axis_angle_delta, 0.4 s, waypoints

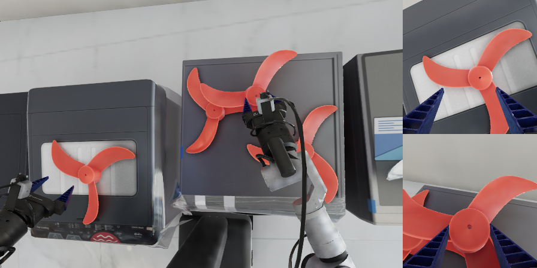R 623 -261 113, 82 29 -50, 30 -95 -6, 67. L 332 347 252, 54 -5 -84, -30 -94 -13, 88. Camera 453 -238 894, 6 20 -98, 2 -98 -20

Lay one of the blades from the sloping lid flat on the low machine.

right position: 3.3 -6.4 -2.8; rotation: -0.17 0.34 -0.93 14.9; gripper: 2.6
left position: -0.7 -0.8 -2.7; rotation: -0.85 -0.52 0.03 3.2; gripper: 8.8
